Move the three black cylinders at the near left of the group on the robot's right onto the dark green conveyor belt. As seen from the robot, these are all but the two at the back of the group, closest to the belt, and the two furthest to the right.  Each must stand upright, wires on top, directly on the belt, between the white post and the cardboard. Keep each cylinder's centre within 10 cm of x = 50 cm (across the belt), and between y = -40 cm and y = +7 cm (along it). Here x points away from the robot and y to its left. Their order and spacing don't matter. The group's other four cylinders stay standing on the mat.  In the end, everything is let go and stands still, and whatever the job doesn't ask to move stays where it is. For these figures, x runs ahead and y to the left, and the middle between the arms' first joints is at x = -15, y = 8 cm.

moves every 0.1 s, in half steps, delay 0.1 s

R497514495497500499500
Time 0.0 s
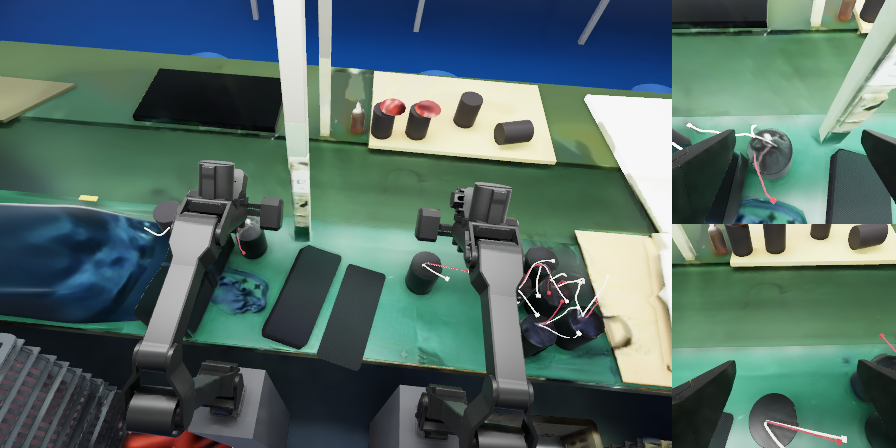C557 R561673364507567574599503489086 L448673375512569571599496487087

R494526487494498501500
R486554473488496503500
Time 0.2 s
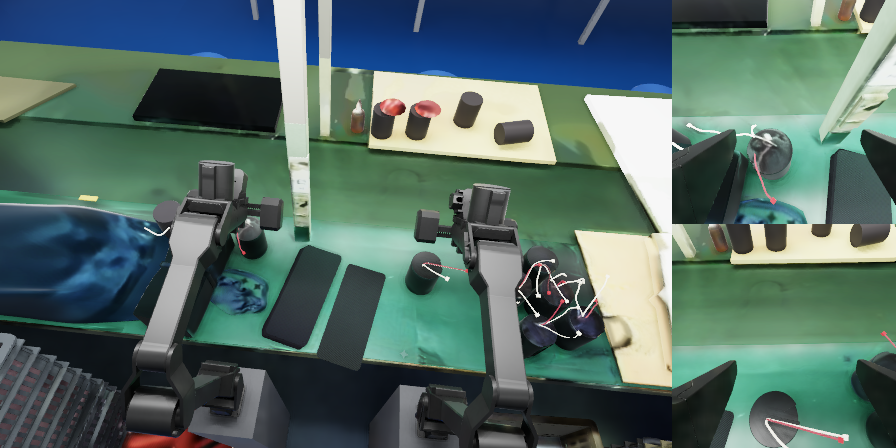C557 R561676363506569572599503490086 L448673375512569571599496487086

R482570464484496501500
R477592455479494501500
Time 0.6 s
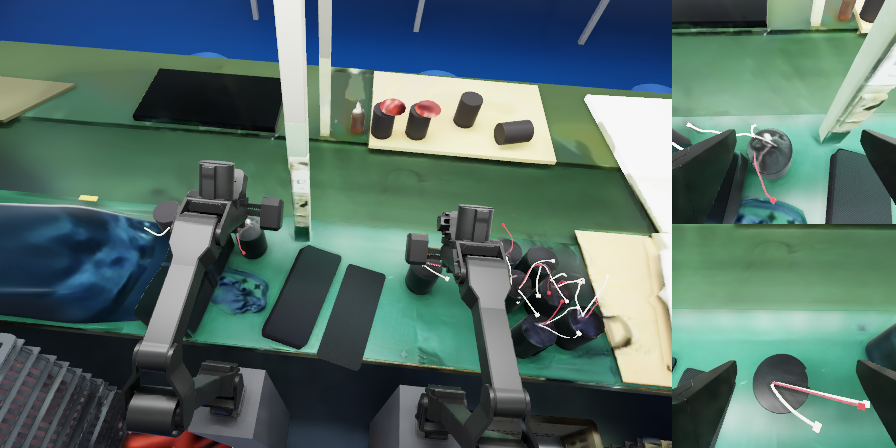C557 R556693355502578563600502493086 L448673375512569571599496487086

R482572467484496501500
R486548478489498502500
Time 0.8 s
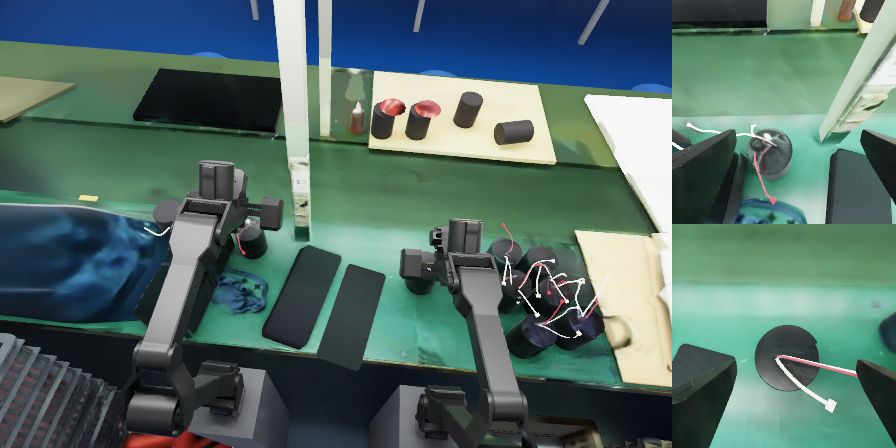C557 R554700351501581558600503495086 L448673375512569571599496487086

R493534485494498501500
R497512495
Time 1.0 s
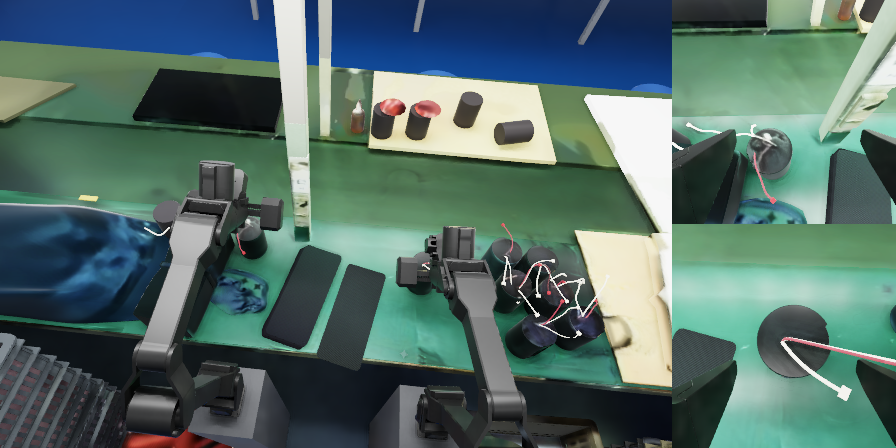C557 R554704349500583556600503495086 L448673375512569571599496487086

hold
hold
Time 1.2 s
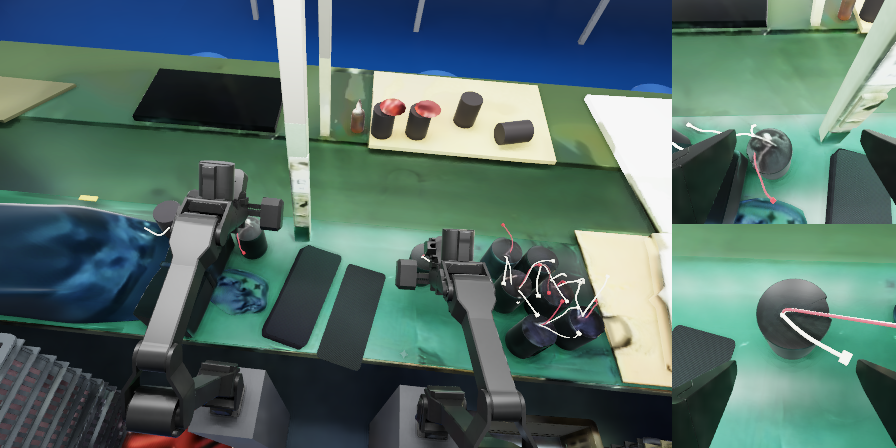C557 R553705349500583556600503496086 L448673375512569571599496487086

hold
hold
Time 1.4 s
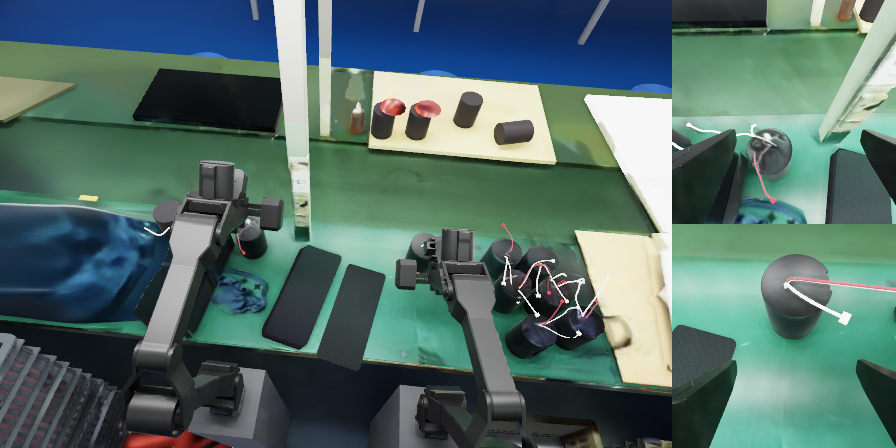C557 R553705349500583556600503496086 L448673375512569571599496487086

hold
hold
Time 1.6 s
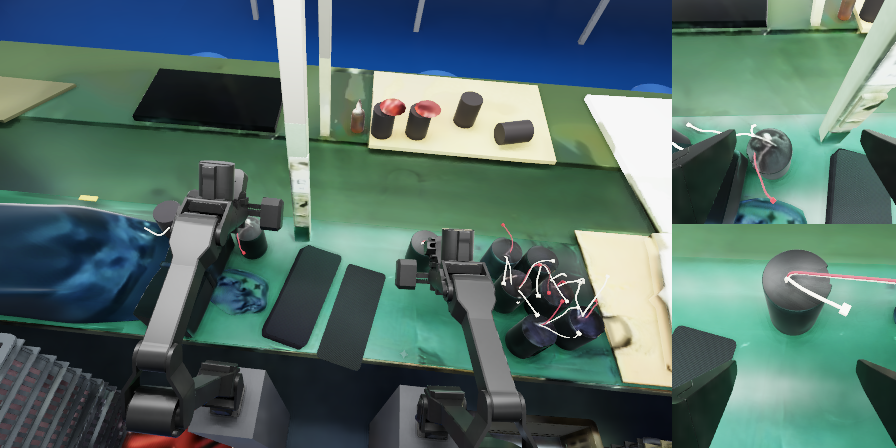C557 R553704349500583556600503496086 L448673375512569571599496487086

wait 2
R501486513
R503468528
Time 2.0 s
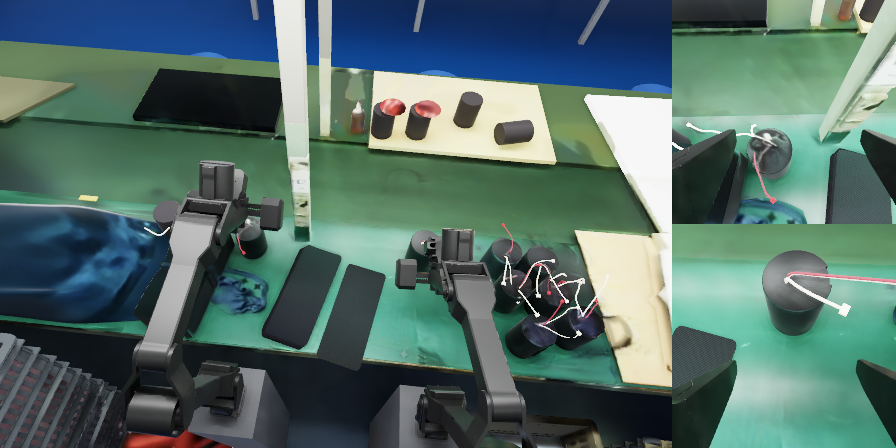C557 R553703350500583556600503496086 L448673375512569571599496487086

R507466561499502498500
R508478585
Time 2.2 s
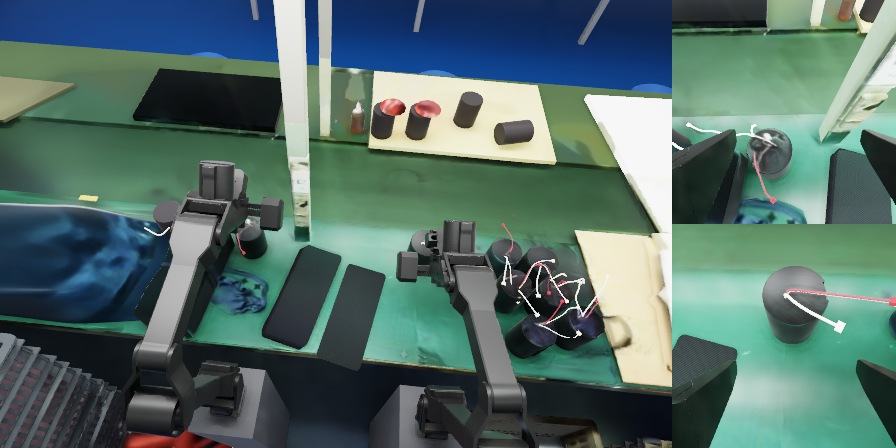C557 R554700354500583556600503496086 L448673375512569571599496487086

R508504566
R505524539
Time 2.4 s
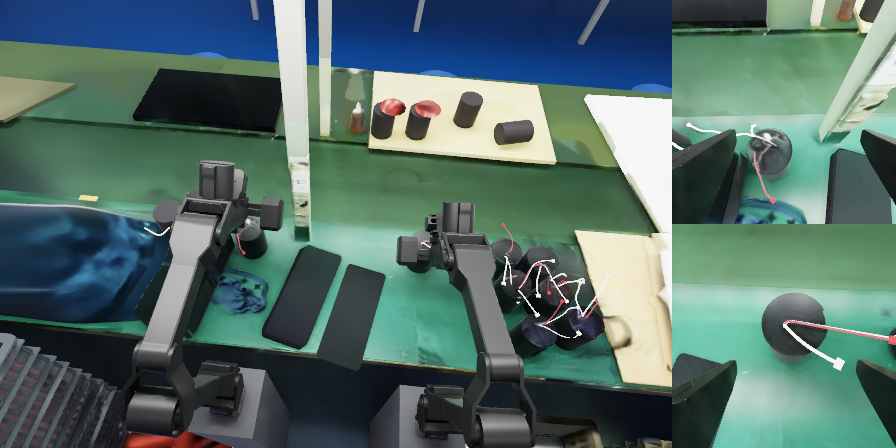C557 R555699363501583556600502495086 L448673375512569571599496487086

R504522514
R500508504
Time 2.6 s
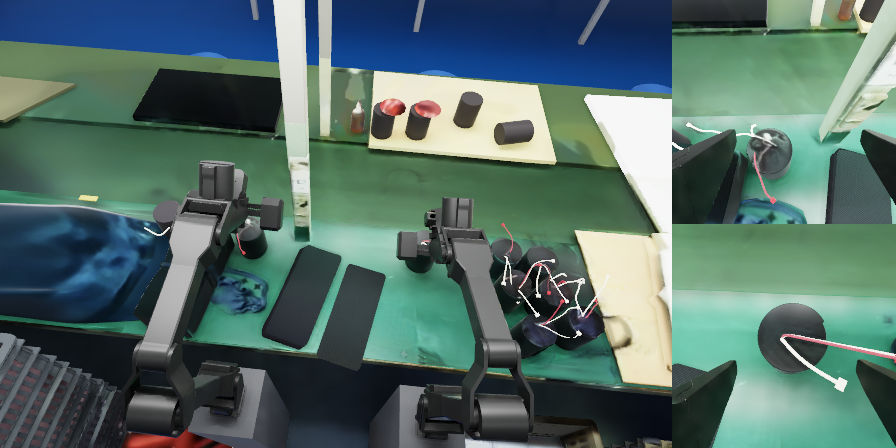C557 R555702365501583555600502495086 L448673375512569571599496487086

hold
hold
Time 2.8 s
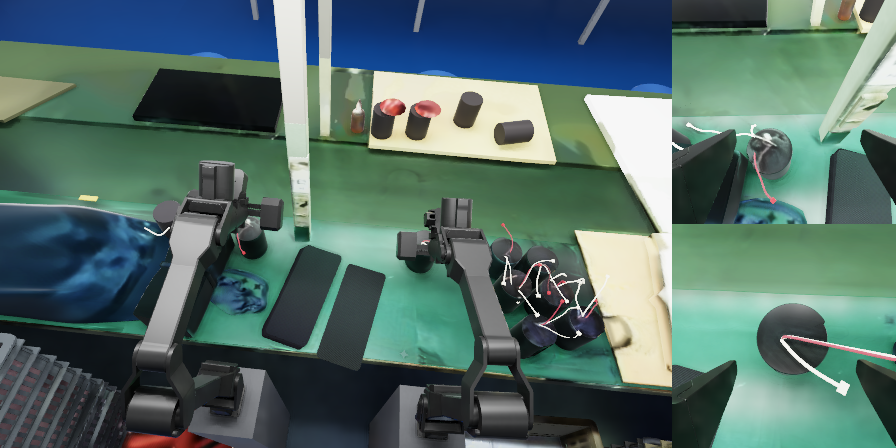C557 R555702365501583555600502495086 L448673375512569571599496487086

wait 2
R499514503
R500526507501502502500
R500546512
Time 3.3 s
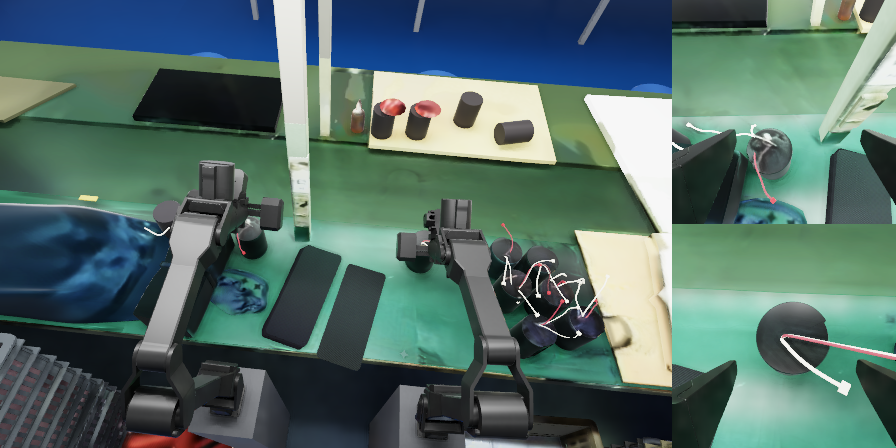C557 R555705365501583555600502495086 L448673375512569571599496487086

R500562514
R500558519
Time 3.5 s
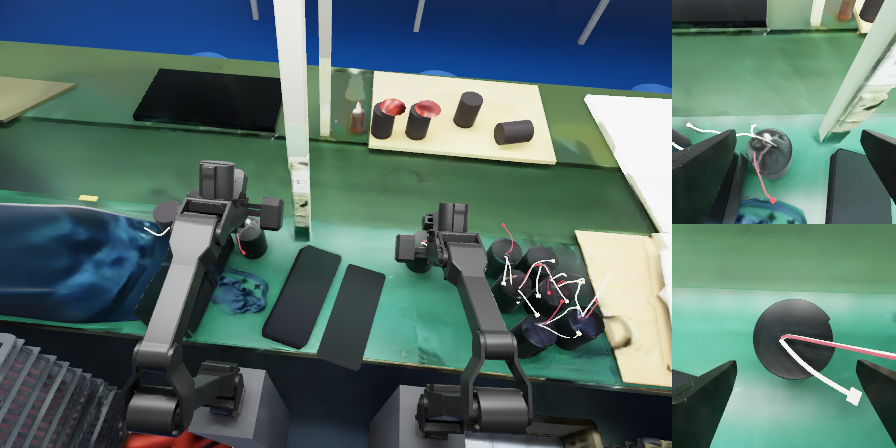C557 R555711367501583556600503494086 L448673375512569571599496487086

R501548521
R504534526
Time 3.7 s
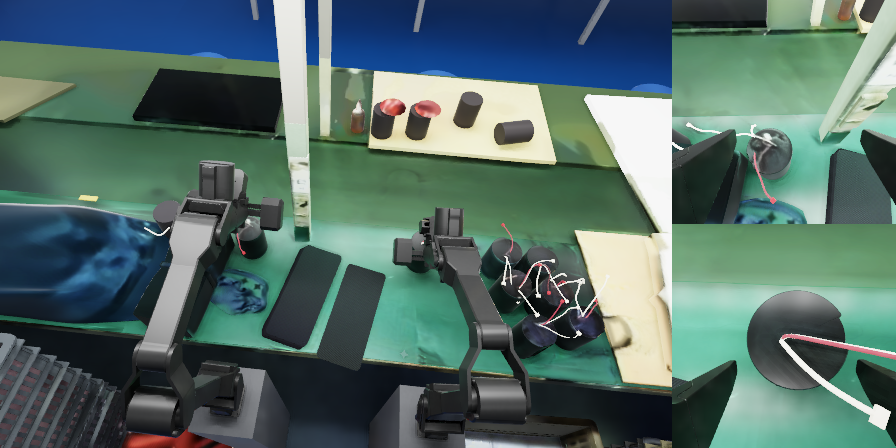C557 R555715369501583556600503495086 L448673375512569571599496487086

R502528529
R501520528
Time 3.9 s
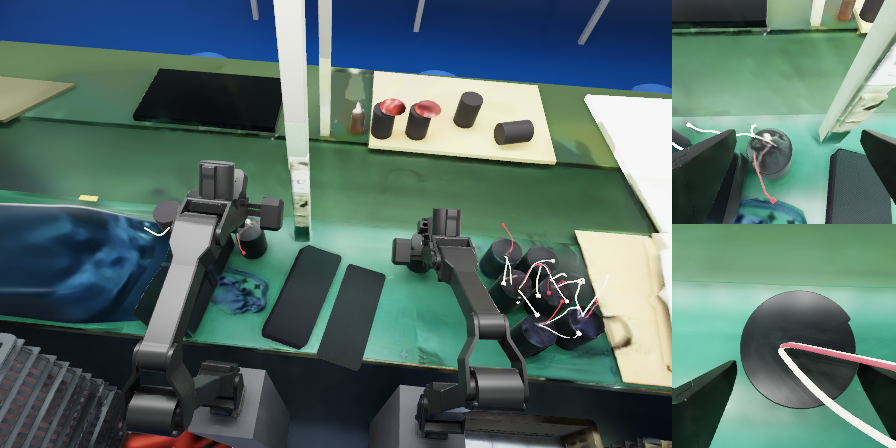C557 R555719371501583555600503494086 L448673375512569571599496487086

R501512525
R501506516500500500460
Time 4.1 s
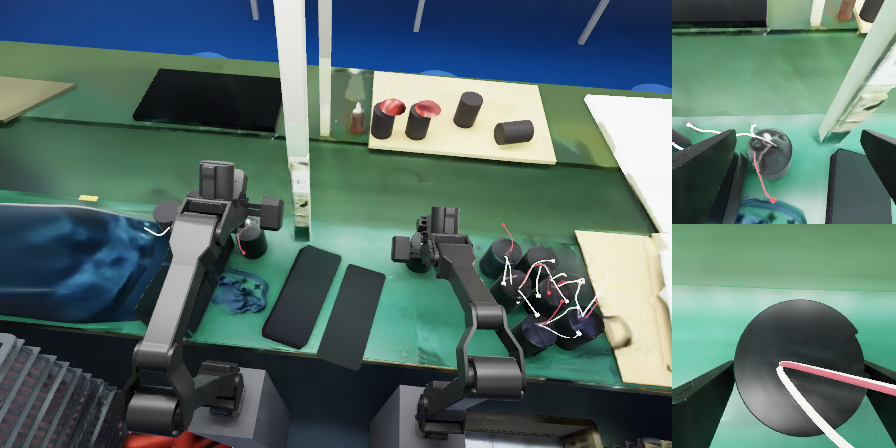C557 R555720374501583555600503494086 L448673375512569571599496487086

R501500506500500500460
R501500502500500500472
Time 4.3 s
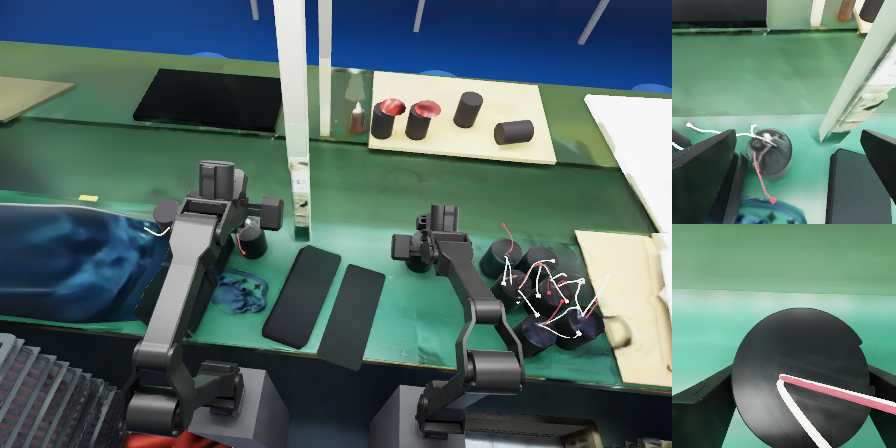C557 R555720374501583555600503494071 L448673375512569571599496487086

R501500502500500500474
R500500500500500500475
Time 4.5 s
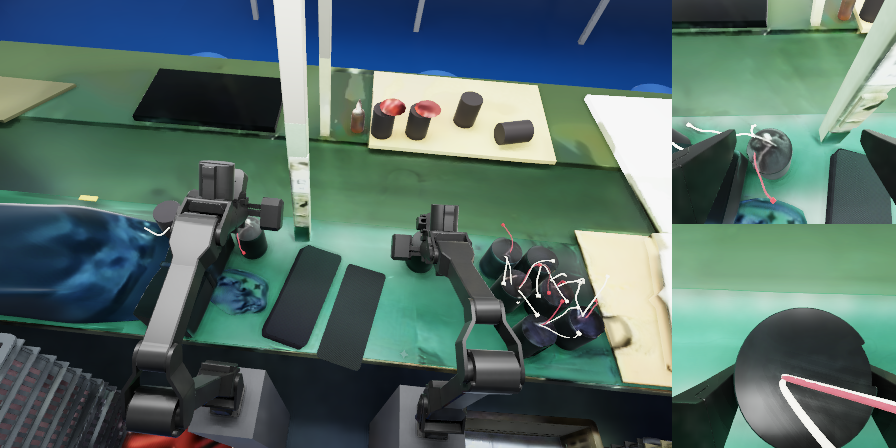C557 R555720374501583555600503494071 L448673375512569571599496487086

R498498501500500500475
hold
hold
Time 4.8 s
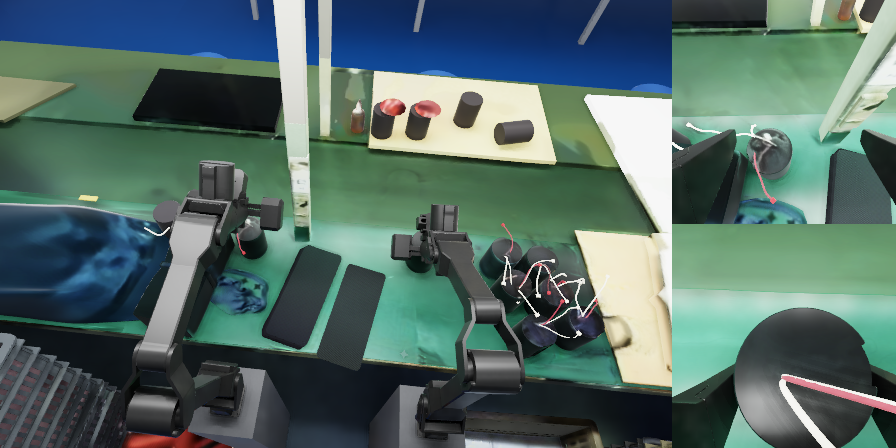C557 R555720374501583555600503494071 L448673375512569571599496487086

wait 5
R506484506
R510474508500502500490
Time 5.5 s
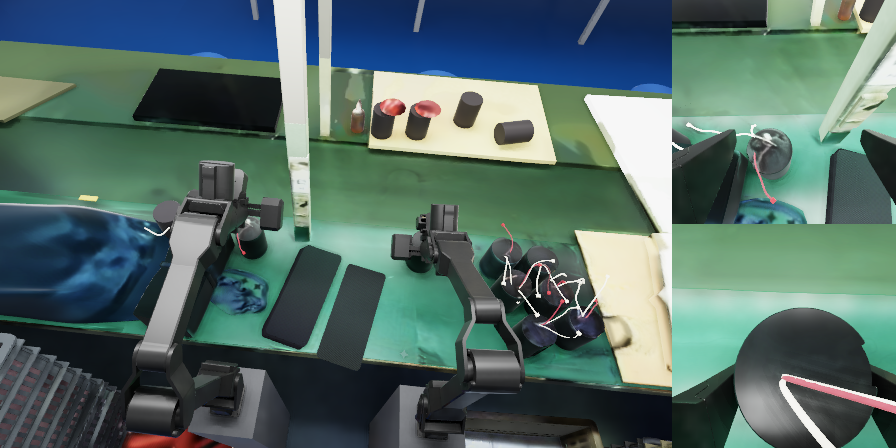C557 R555720375501584555600503494071 L448673375512569571599496487086

R532456532502508499490
R551448553502512499490
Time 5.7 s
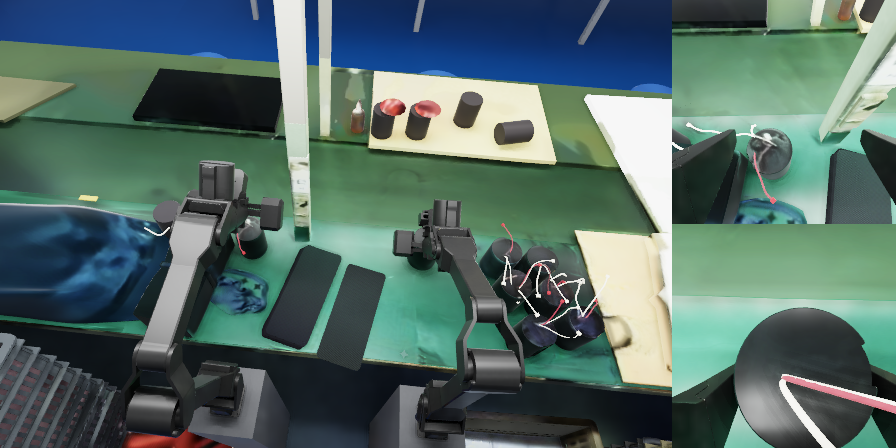C557 R557716377502584555600503492071 L448673375512569571599496487086

R571444573502516499490
R581448582500516500490
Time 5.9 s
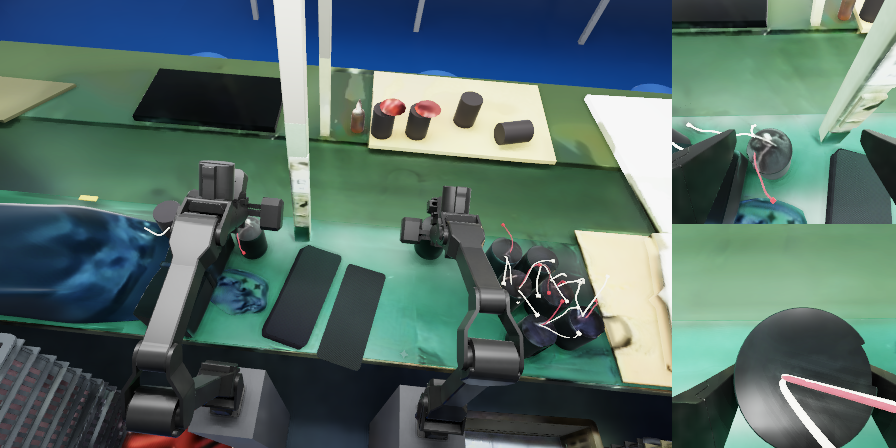C557 R564710384505583555599503487071 L448673375512569571599496487086

R587464587500516500490
R588476589503516501490
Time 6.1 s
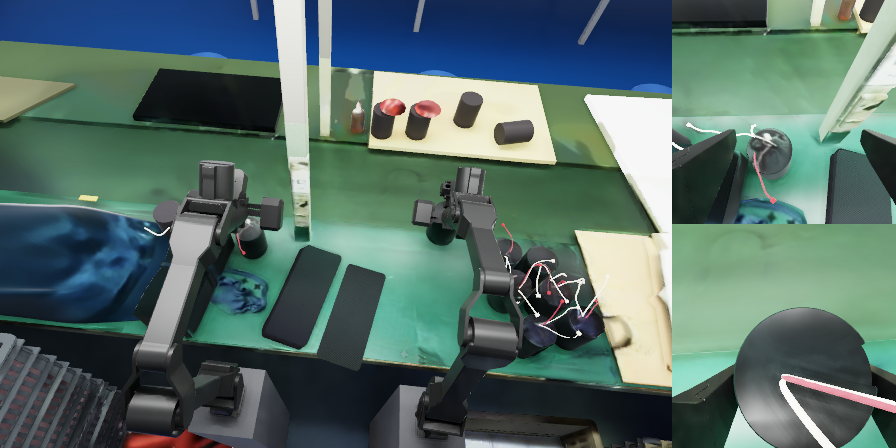C557 R573706393508583555598503481071 L448673375512569571599496487086

R589496591504514500490
R589506591506512499490
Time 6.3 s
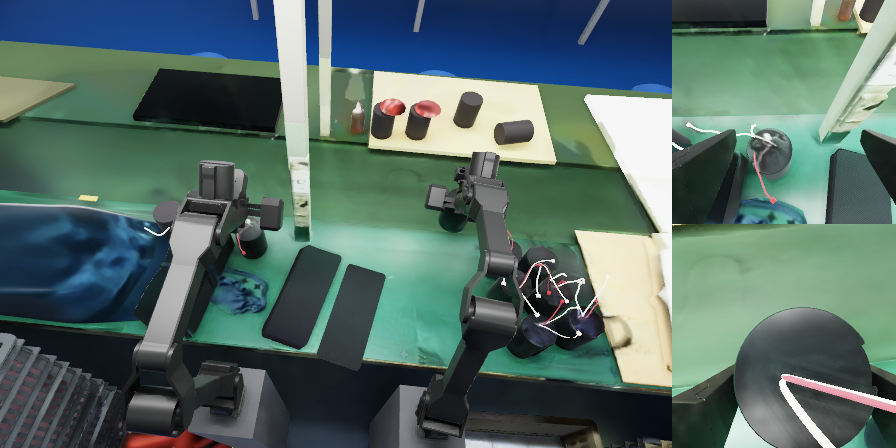C557 R582706402511583555597503476071 L448673375512569571599496487086

R586528590503512498490
R581538586502512499490
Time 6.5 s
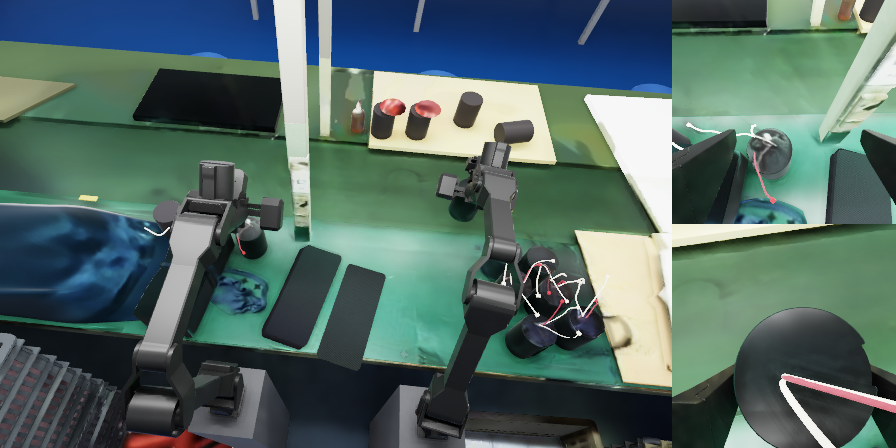C557 R591709412514582556596503472071 L448673375512569571599496487086

R556548569500506500490
R537554552
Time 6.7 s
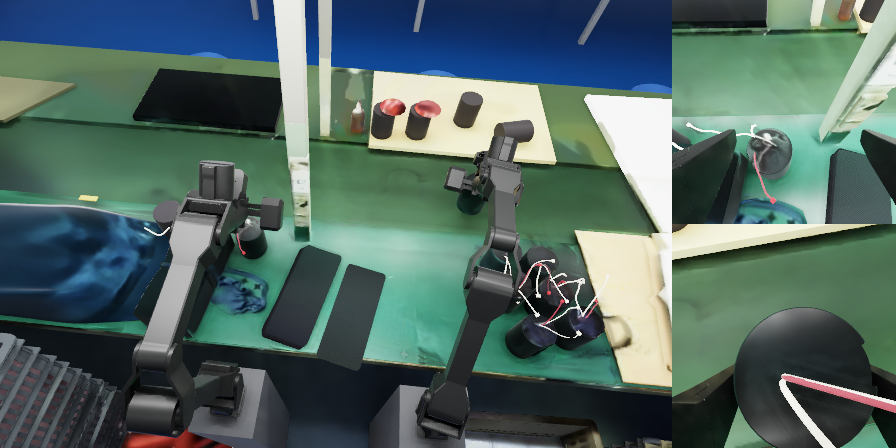C557 R598714419516582555595503469071 L448673375512569571599496487086

R517548532
R507536519
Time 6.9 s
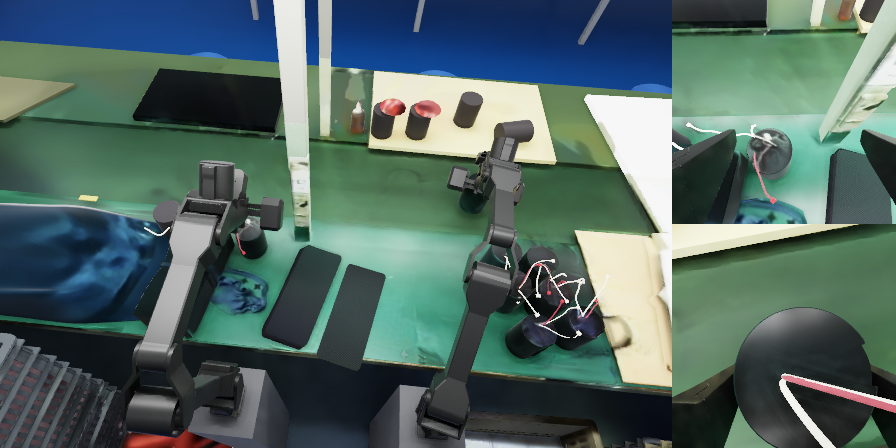C557 R600720422515582554595503469071 L448673375512569571599496487086

R503524508
R502522503
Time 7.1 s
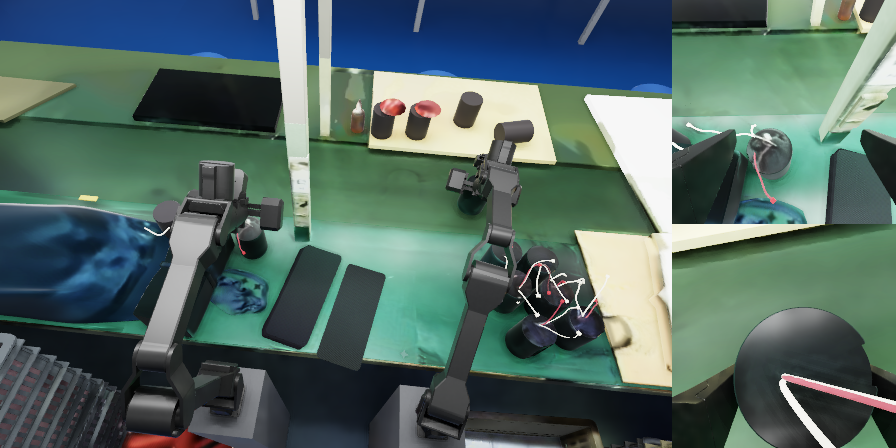C557 R600722423516582555595503469071 L448673375512569571599496487086

R501512502
hold
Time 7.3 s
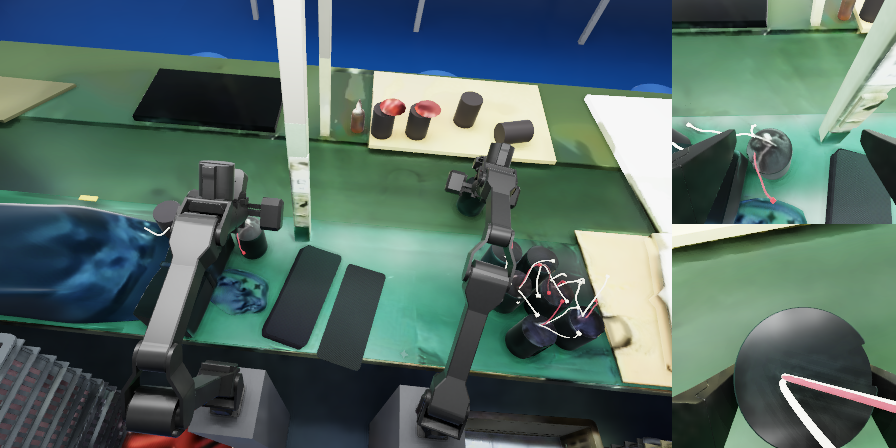C557 R600724423515582555595503469071 L448673375512569571599496487086

hold
hold
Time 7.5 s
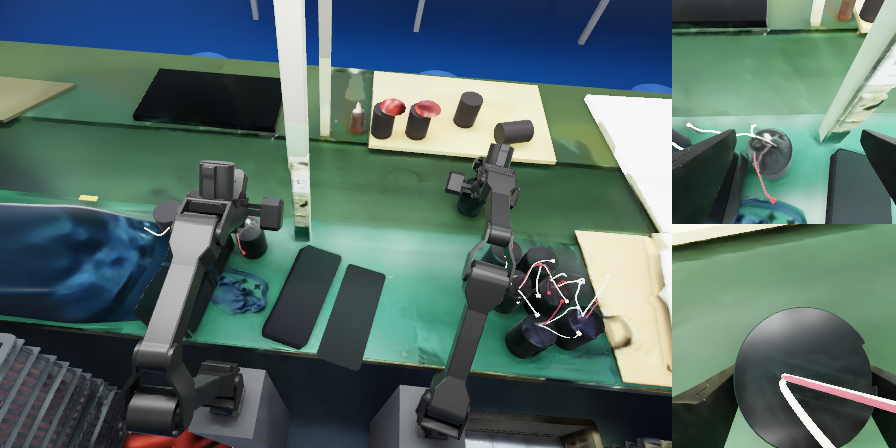C557 R600724424515582555595503469071 L448673375512569571599496487086

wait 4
R500504500
R500506500
R497510499
R500510500
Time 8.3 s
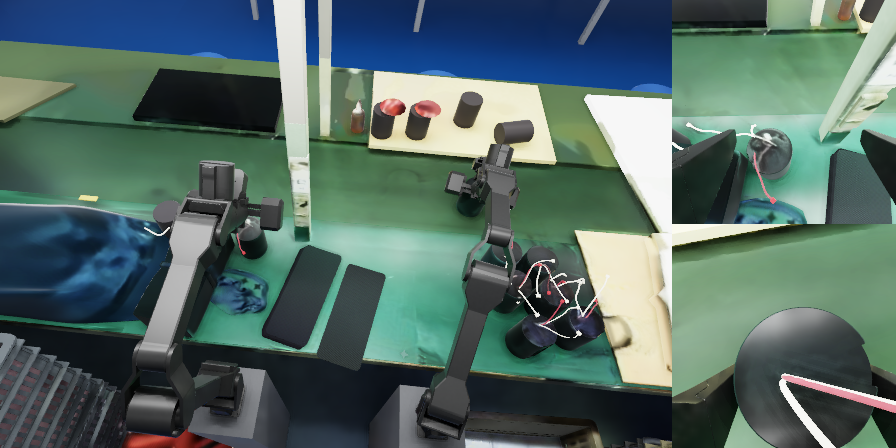C557 R600725424516582555595503469071 L448673375512569571599496487086

R502510499
R498512501
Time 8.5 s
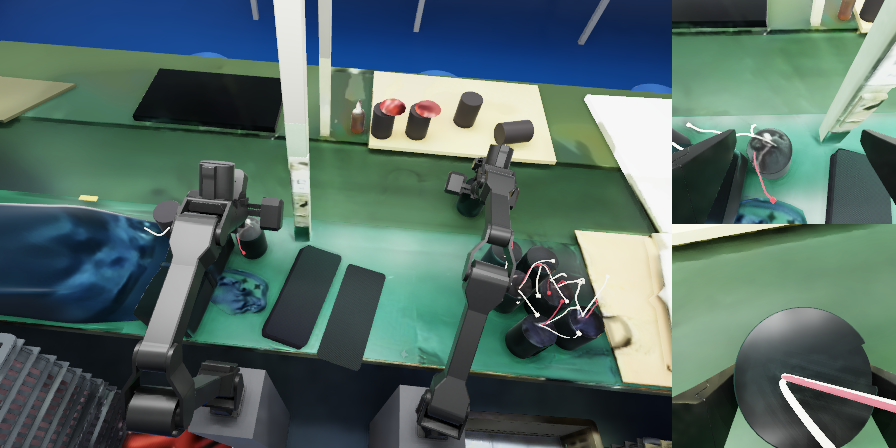C557 R600725424516582556595503469071 L448673375512569571599496487086

R501518497
R500500500500500500490
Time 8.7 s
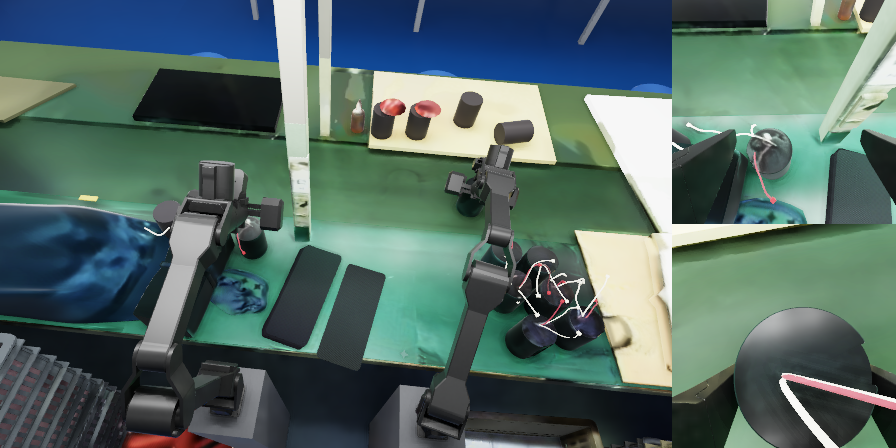C557 R600725424516581556595503469071 L448673375512569571599496487086

R500500500
R498504501
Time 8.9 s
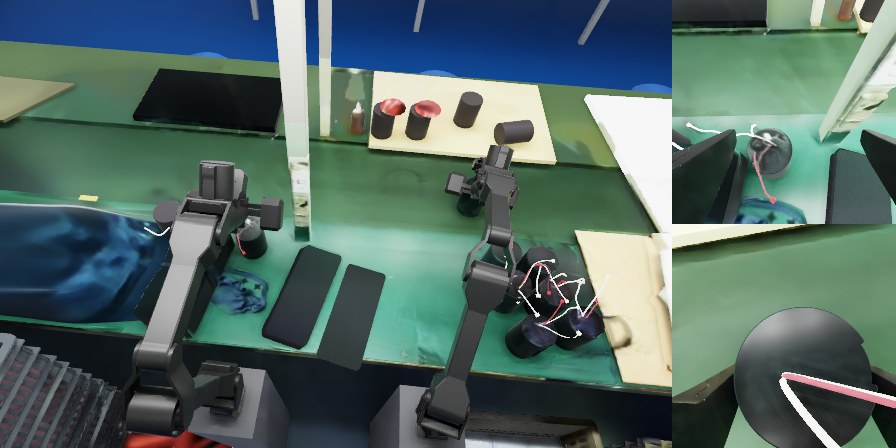C557 R600725424516581556595503469071 L448673375512569571599496487086

R498506501
R497504499
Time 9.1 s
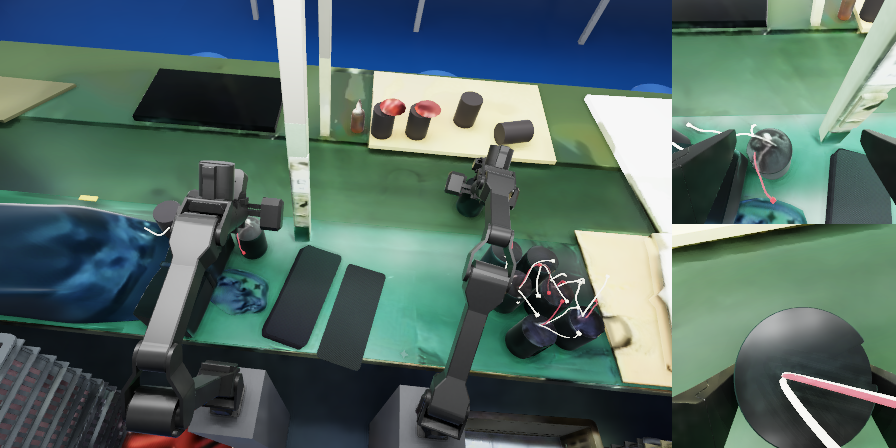C557 R600725424516581556595503469071 L448673375512569571599496487086

R501506497497500499516
R500506500499500498516
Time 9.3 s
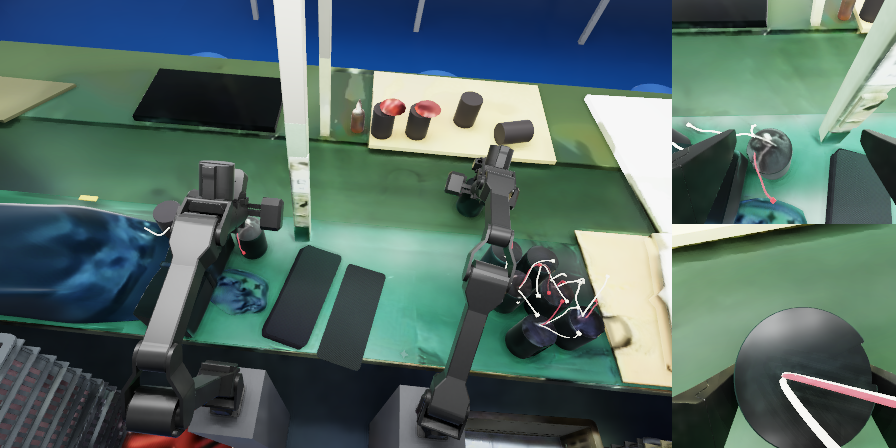C557 R600725424516581556595503469071 L448673375512569571599496487086

R494494487500500500515
R492482472
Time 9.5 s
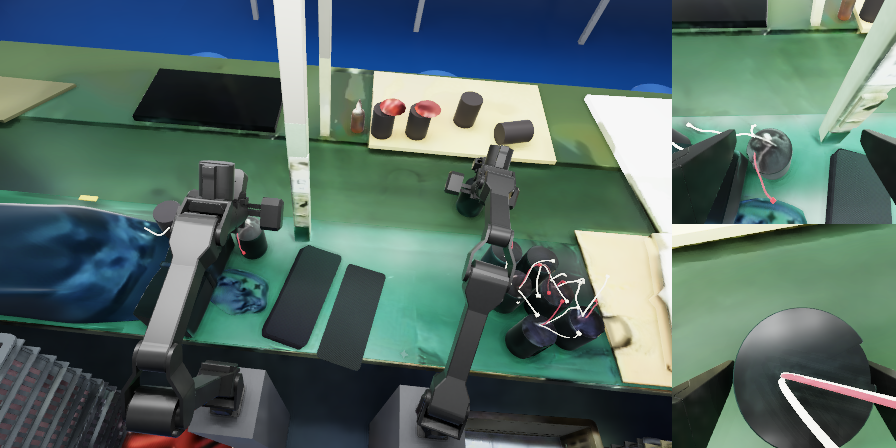C557 R600725423516581556595503469086 L448673375512569571599496487086

R489458452
R485444438
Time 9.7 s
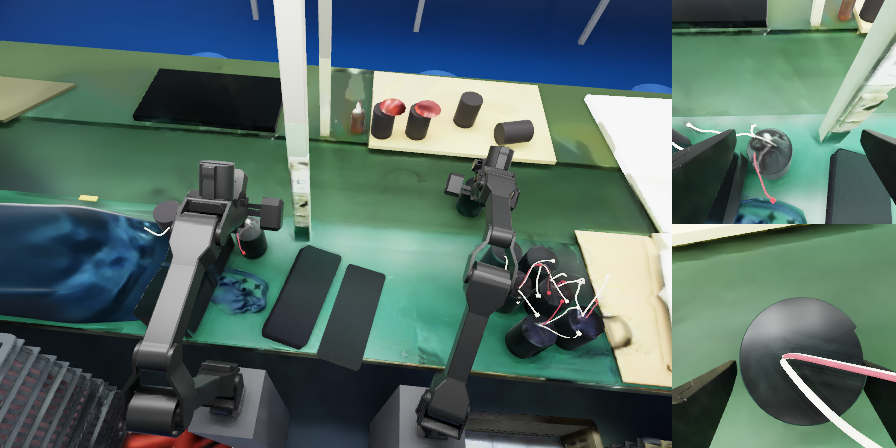C557 R599721419516581556595503469086 L448673375512569571599496487086

R488430416497504499500
R493424398497508499500
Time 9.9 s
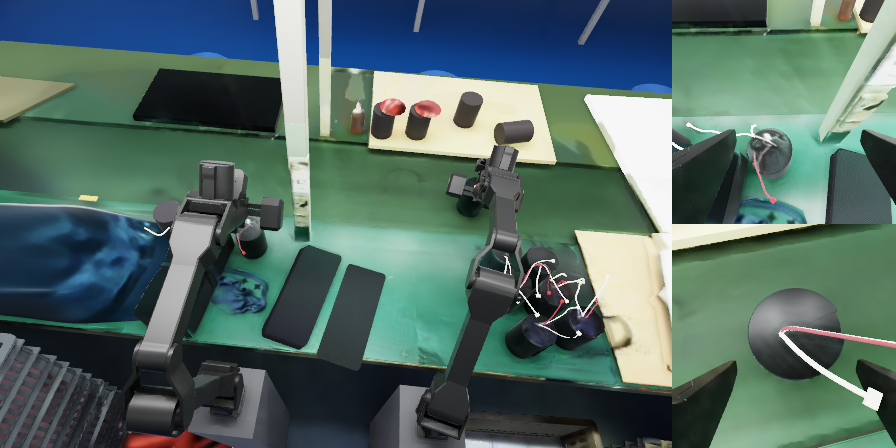C557 R597715414516581556595503469086 L448673375512569571599496487086

R497436382496510500500
R505448375497514502500
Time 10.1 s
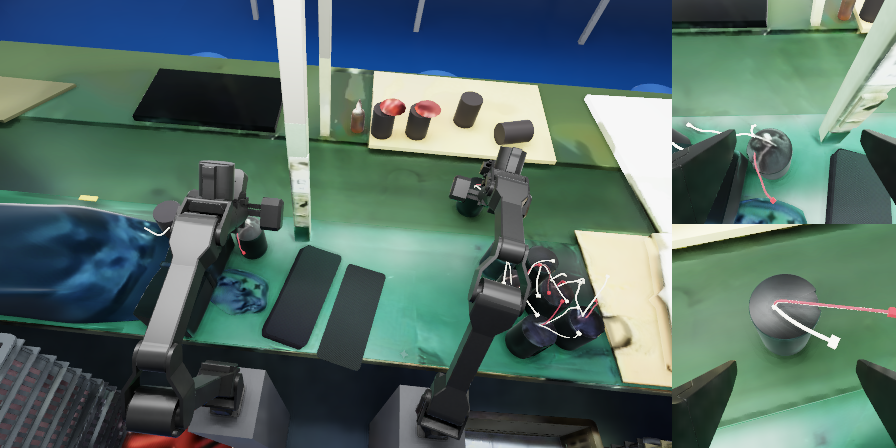C557 R597706400518581555594503465086 L448673375512569571599496487086

R509464370497516502500
R511472369497518502500
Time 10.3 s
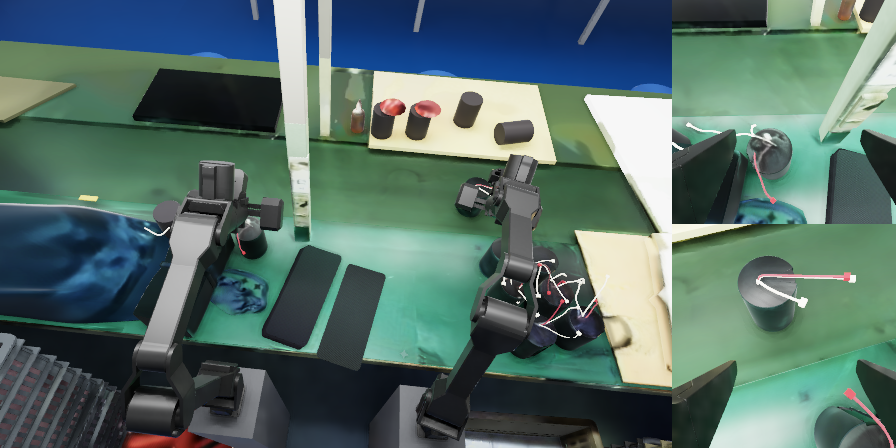C557 R597701387520582553592503460086 L448673375512569571599496487086

R511480369496520500500
R511484369496520500500
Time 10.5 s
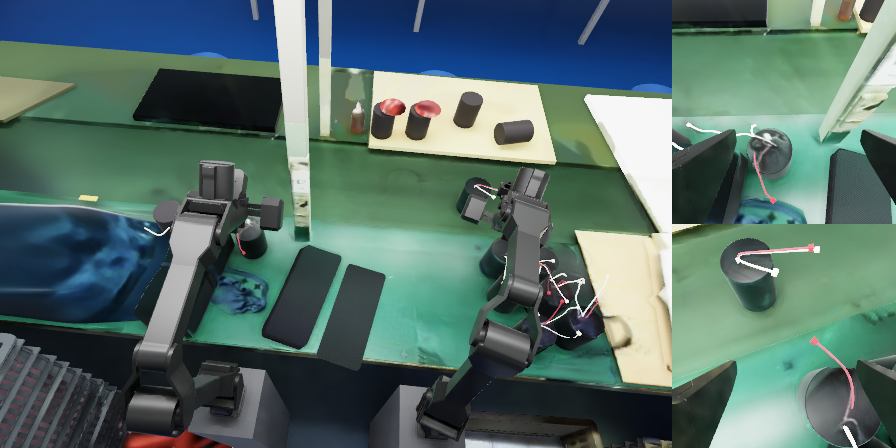C557 R598698374524583551589503454086 L448673375512569571599496487086

R512492368496524500500
R512496368495526503500
